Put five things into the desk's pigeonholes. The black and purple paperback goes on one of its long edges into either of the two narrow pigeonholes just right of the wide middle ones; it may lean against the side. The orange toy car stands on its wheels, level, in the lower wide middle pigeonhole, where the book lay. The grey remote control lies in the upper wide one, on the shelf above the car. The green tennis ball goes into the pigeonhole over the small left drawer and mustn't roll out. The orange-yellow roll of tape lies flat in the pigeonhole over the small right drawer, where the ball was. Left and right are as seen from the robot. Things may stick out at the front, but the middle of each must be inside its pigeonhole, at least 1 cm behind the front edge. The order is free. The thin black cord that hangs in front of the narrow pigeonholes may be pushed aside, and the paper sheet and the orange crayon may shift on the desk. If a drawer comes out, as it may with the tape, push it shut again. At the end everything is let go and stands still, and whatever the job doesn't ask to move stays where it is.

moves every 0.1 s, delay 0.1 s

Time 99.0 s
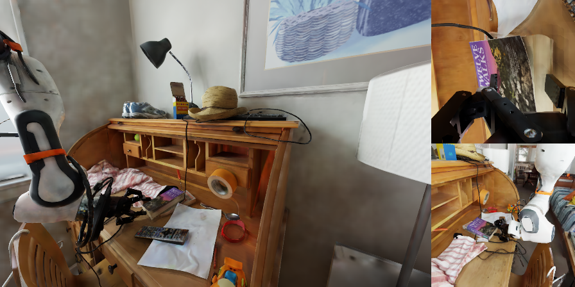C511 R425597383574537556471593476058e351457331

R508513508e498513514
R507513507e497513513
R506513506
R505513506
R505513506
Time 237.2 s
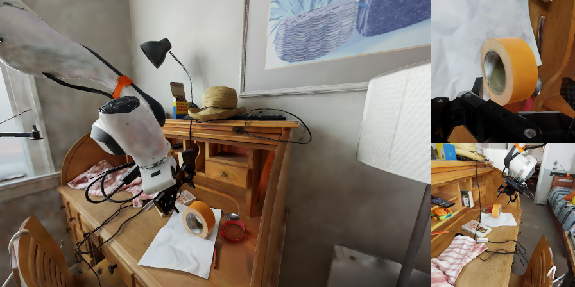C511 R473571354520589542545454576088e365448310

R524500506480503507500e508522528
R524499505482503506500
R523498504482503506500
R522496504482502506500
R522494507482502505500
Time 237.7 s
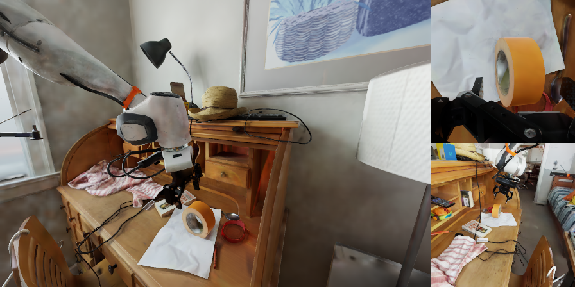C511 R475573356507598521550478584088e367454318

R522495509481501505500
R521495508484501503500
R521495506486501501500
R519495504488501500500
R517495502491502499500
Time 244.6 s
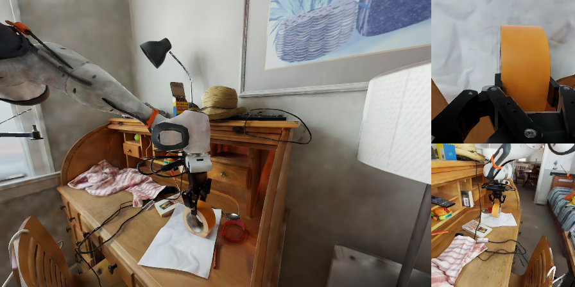C511 R482585359500600499550501586049e376472330

R497490499
R497490499
R497491499
R496492499
R496494500
R496497499
R497500498
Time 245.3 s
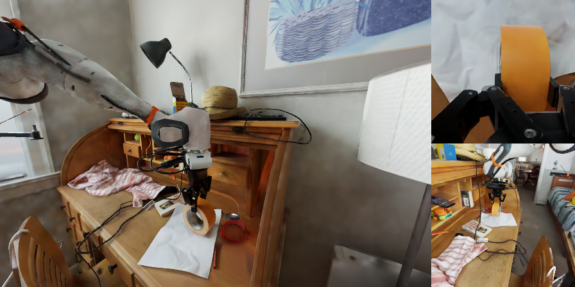C511 R482583360500600499550501586049e375471330

R497502497
R498502497
R499502498
hold
hold
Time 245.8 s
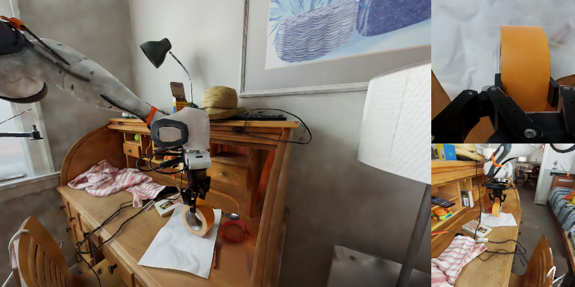C511 R481583359499600499550502586049e375471329

hold
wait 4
R501496500502498498490
R500491500504497497490
R498480499510493495490
R497470499515489494490
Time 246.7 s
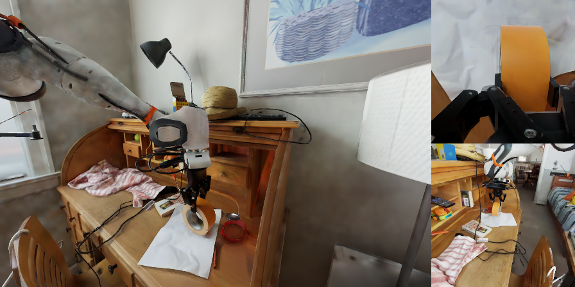C511 R482582359502600500550499587049e374469328

R496465500521489492490
R496464502525491490490
R497467504527495489490
R498471504527498488490
R500473504527499488490
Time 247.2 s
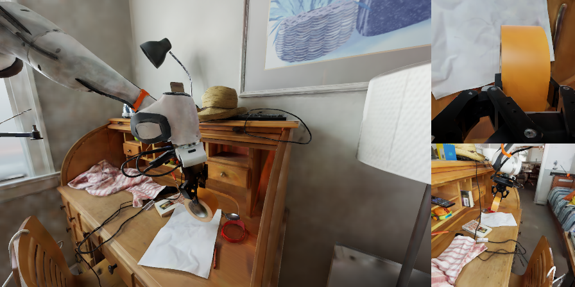C511 R483571359513596523540473587049e370458320

R503474504527500487490
R505473503526500487490
R508472502526501486490
R509471502526501486490
R511471502526502485490
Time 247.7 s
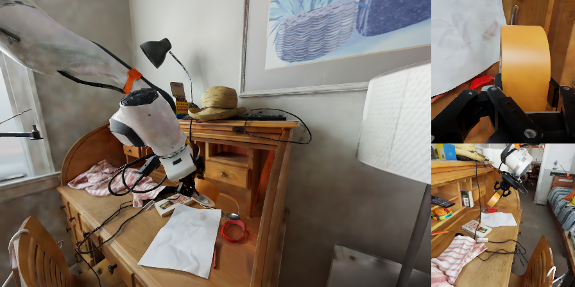C511 R484563361527581552535441573049e369450309

R512471501526502485490
R512470502526502485490
R512469503526502485490
R514468503527502484490
R514467503527502484490
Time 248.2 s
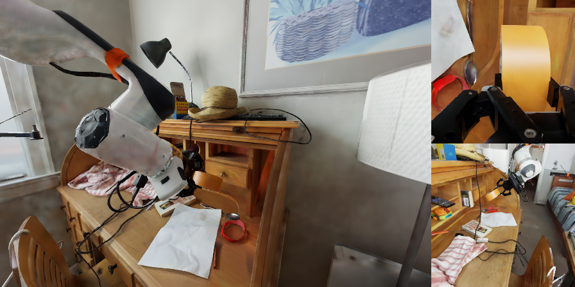C511 R486555362540557572526418550049e370447303

R515467501527502483490
R516466500527503483490
R517466499527504483490
R518470498525505484490
R519474497522505485490
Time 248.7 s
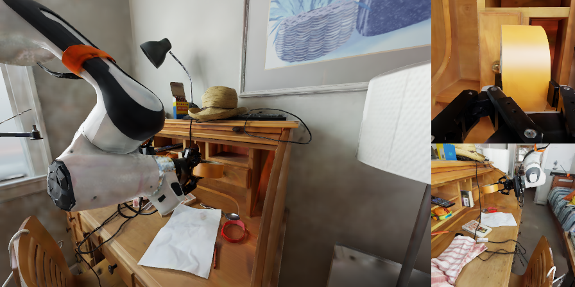C511 R487545365547524585513403520049e372447299

R520481496517505488490
R520486495513504490490
R519491494509504492490
R518493494506504493490
R517494494504504494490
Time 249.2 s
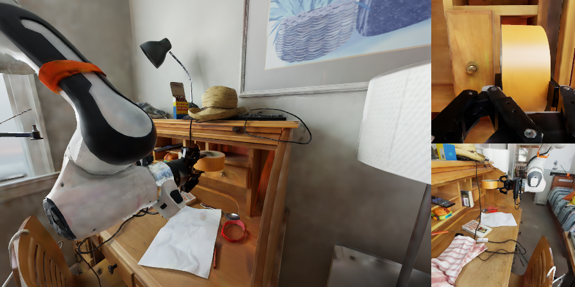C511 R488540365549506587505400504049e374449299

R517495494503504494490
R517495493503503495490
R515497494503503496490
R513499496502502497490
R509500500
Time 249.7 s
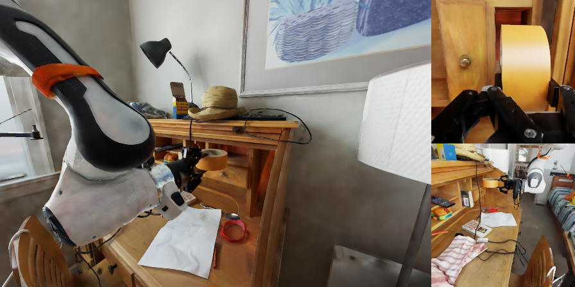C511 R490539363552501585501400501049e376449299

R505501503
R502500504
R500499503
hold
hold
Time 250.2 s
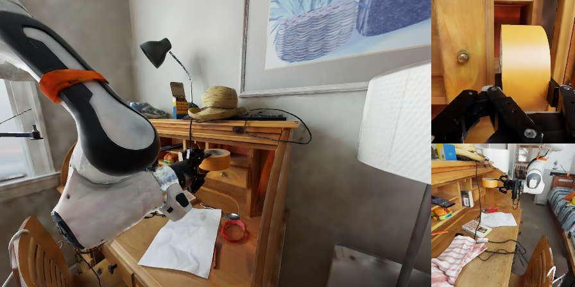C511 R492539364552500585500400500049e377451299

R498500499
R498500499
R498500499
R498500499
R498500499
R498500499
R498500499
R499500500
R501500502
R504500508
R507500513
R512501520
R517501525
R522503529
R524505531
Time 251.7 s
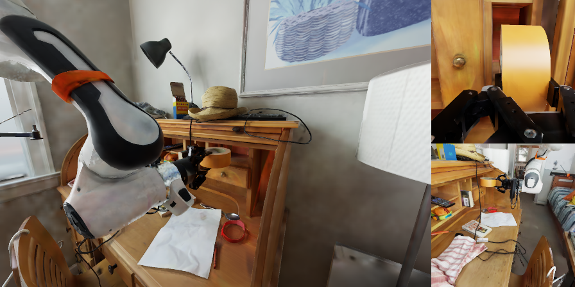C511 R493538368553500585499400500049e377452301

R525506531
R525507531
R526507531
R525507530
R521506523
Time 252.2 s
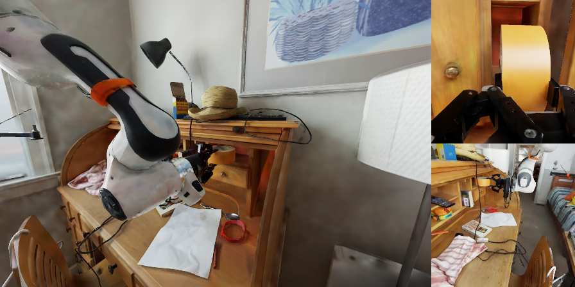C511 R499538378552500585499400500049e380456305

R519506521
R518506518
R517506516
R516506516
R514506515
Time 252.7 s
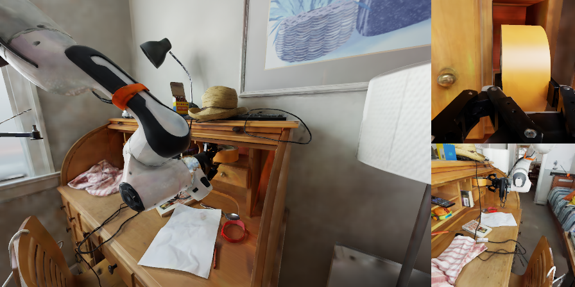C511 R503538384552500585499400501049e382459308

R513506514
R513505514
R511505512
R510506510
R510508509
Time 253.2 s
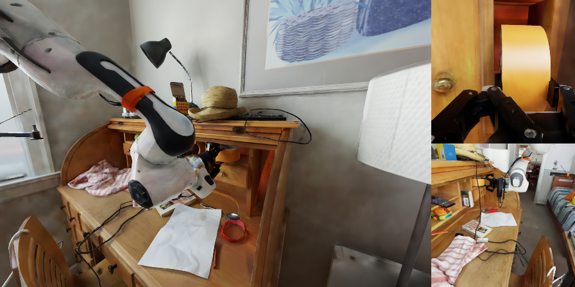C511 R505539387552500585499400501049e383461310

R509508507
R508507506
R507506505
R507505505
R506504505
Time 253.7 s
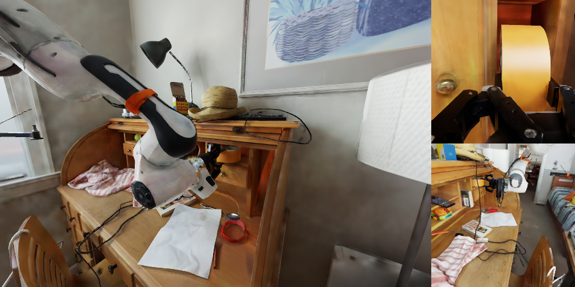C511 R506540388552500585500400501049e384463311

R504503503
R503501501
hold
hold
R500499498
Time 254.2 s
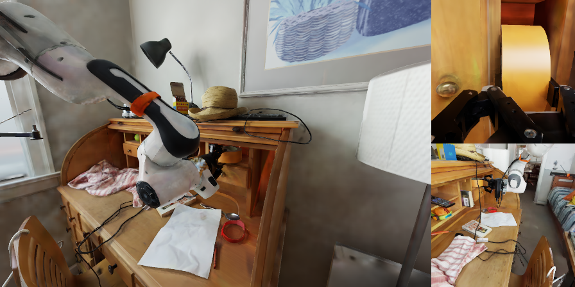C511 R508541390552500585500400500049e385464312

R499499498
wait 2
R498499500
R498499500
R498499500
R498499500500499500514
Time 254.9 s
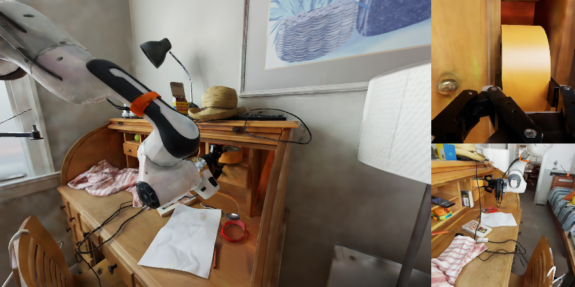C511 R508541389553500585500400500049e385464311

R498499500500499500509
R498499500500499500509
R498500500
R497501499
R497502499
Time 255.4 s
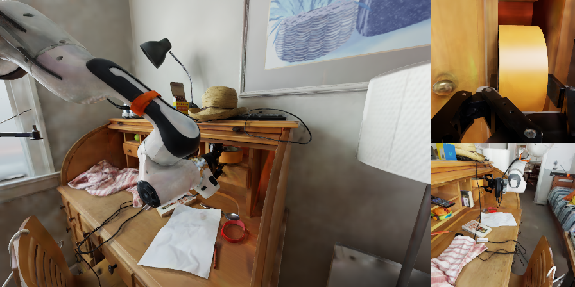C511 R508540389552500585500400500058e385464311

R497502499
R497502499
R497502499
R497502499
R498502499
R498502499
hold
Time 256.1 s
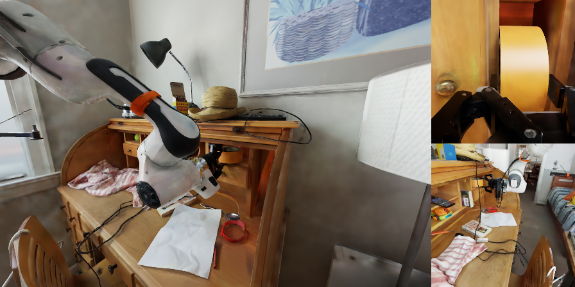C511 R508541389552500585500400500058e385464311

R499500500
hold
R500498499
R499498499
R497498495
R495499491
R494499489
R495499490
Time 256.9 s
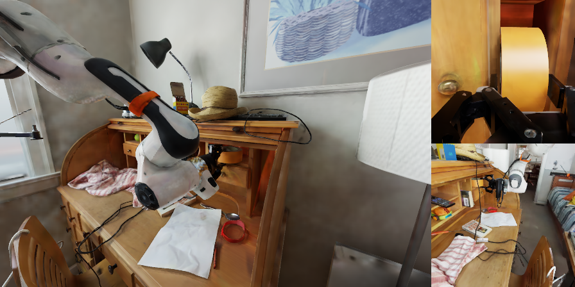C511 R507541388552500586501400500058e385464311

R495500491499501500520
R495502492499501499520
R495503493499501499518
R496503493499500499508
R497503494
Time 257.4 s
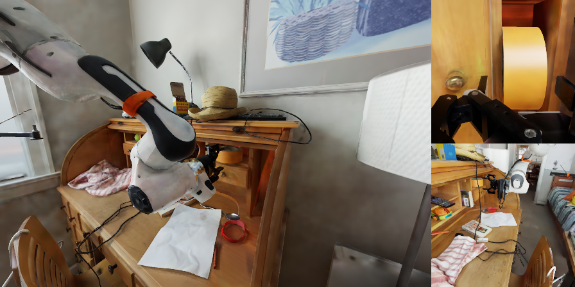C511 R505542386552501586502400500078e385462310

R499501495
R500500496
R500499497
R500499498
R500499498
R500499498
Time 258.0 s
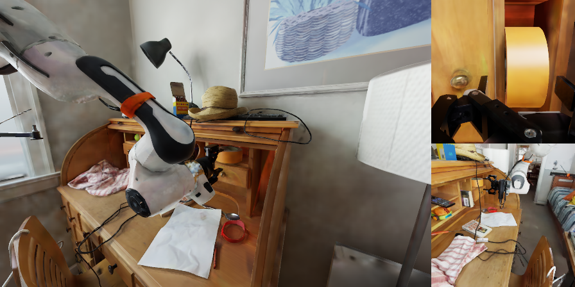C511 R504543385552501586502400500078e385462309

hold
hold
hold
hold
hold
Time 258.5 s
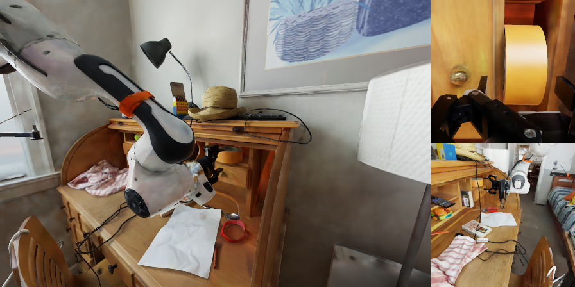C511 R504542384552501586501400501078e384462309

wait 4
R502500501
R503500504
R506500508
R509500512
R510500512
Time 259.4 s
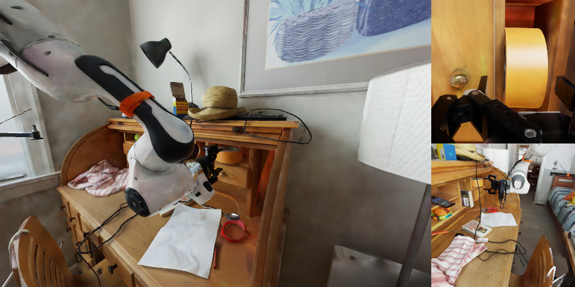C511 R504542385551501586500400501078e384462310

R513501513
R515503512
R516505512
R516507511
R516508511
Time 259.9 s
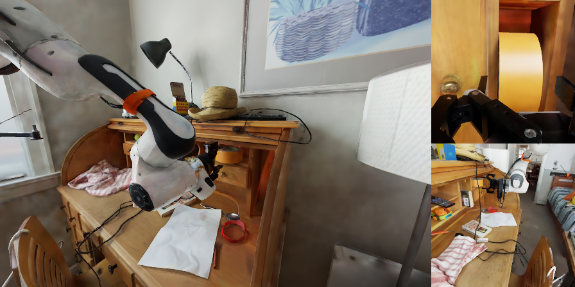C511 R504540388550500586499400501078e384462310

R517509511
R516508510500502502500
R516508510501502502500
R515508508501503502500
R514508507501503502500
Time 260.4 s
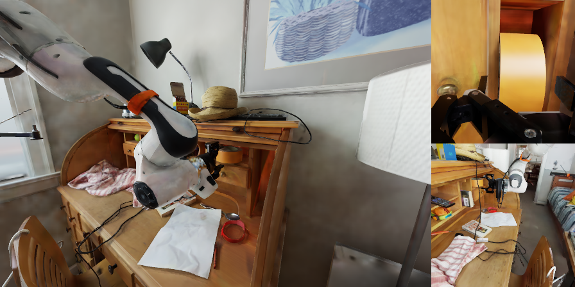C511 R505540389550500586498400501078e384463311

R513508506501502503500
R512507506500502502500
R512507505500502502500
R512507505500502502500
R510506505
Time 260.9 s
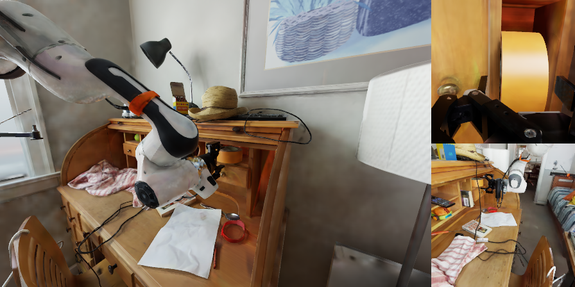C511 R506541390551501586499400502078e385464312

R508505505
R505503503
R503500502
R502499503
R502498503
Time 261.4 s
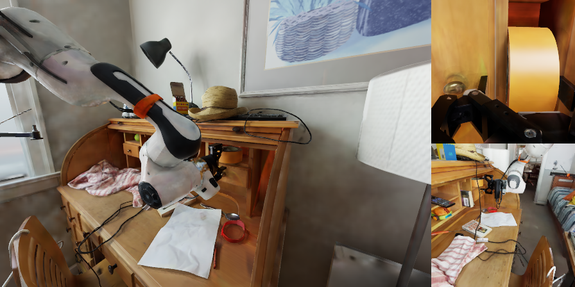C511 R508543390552502585501400501078e386466312

R502498503
R502498503
R502498503
R502498503
R502498503
R502498503
R502498503
R500498500
R498498497
R493498488
R487498480
R480502468
R471504459
R465510455501499499510
R461515455500499498510
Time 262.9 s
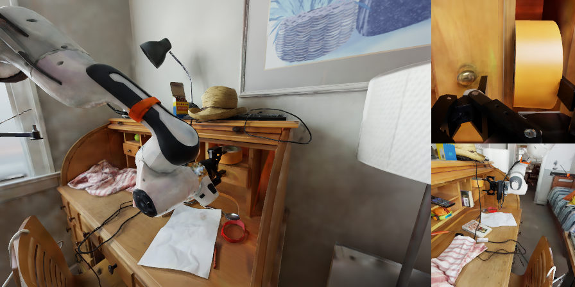C511 R507546385553502585502400501079e386465311

R463514463500498498508
R463518468
R464521471500498498500
R465525472500498498500
R466529472500498497500
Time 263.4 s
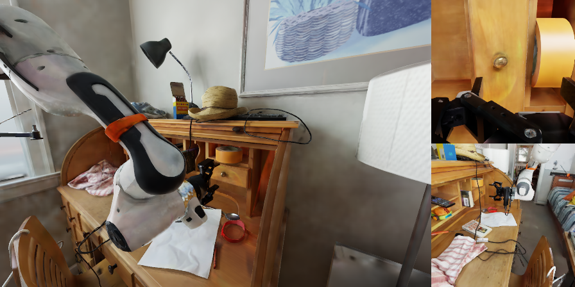C511 R500556374554502584503400501088e387465309

R468531472500498497500
R471530473500498497500
R476522478500498497500
R478516481500498497500
R480511484501498497500
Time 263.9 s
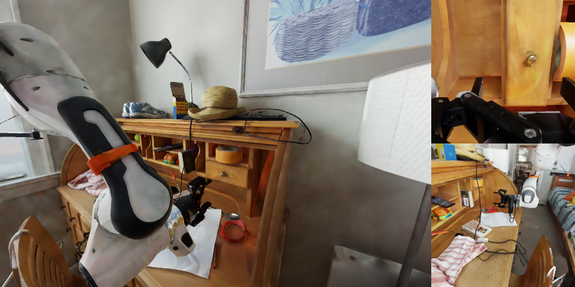C511 R494569367553503584503400501088e390468309

R481508485501498497500
R481507486500498497500
R482505486500499497500
R483503487500499497500e502496491
R484499489501499497500e501494491
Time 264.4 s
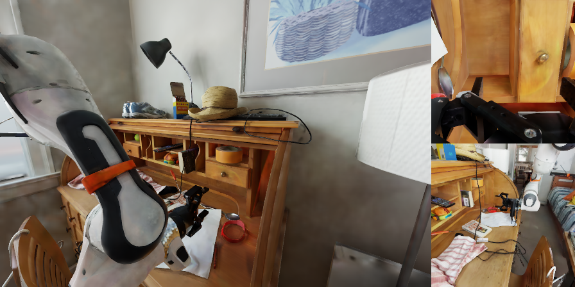C511 R491575364553503585503400501088e393471309

R485498490501498497500
R484498491501498498500
R483500491501498498500
R482499492501498498500
R483497493501498497500
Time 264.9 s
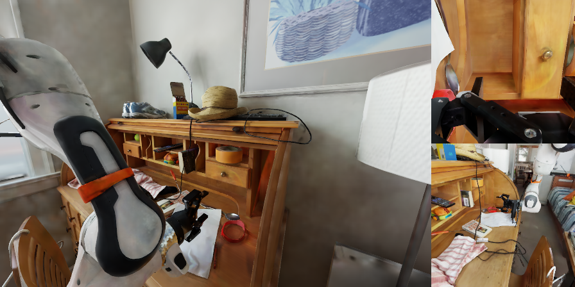C511 R491577362554503584503400501088e394473308

R484495494500498497500
R485493495500498497500
R485492495501498497500
R485492495501498498500
R487493495
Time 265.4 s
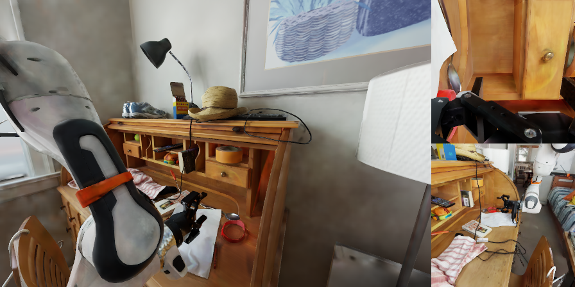C511 R490578361553502585502400501088e394473308

R490493496
R494492498
R497492500
R499495501
hold
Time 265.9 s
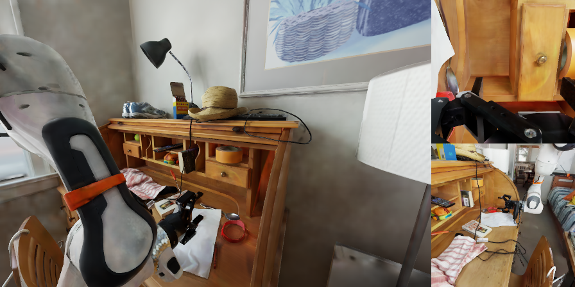C511 R487576360552500585500400500088e394471306

hold
R501504500
R502504500
R502504500
R502503500
R502503500
R502503500
R502502500
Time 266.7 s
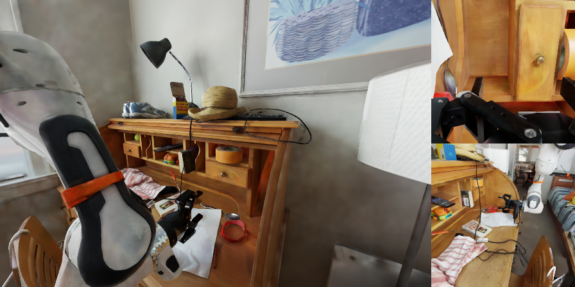C511 R486576360552501585501400500088e393471306

R502502501
R502501501
R502501501
R502501501
R502501501
R502501501
R501502501
R501502501
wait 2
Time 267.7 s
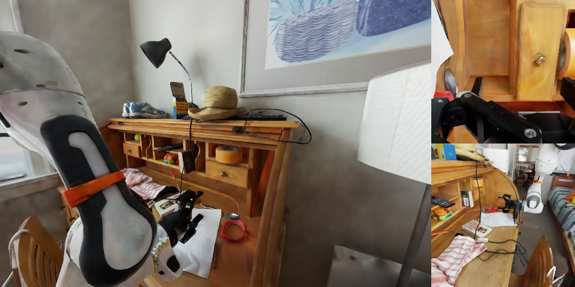C511 R487576360552501585501400501088e393471306

hold
hold
hold
hold
hold
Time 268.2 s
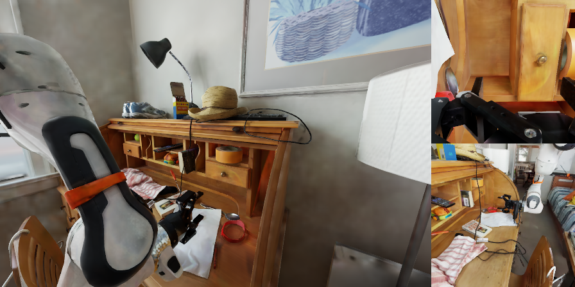C511 R487576360552501585501400501088e394471306

done
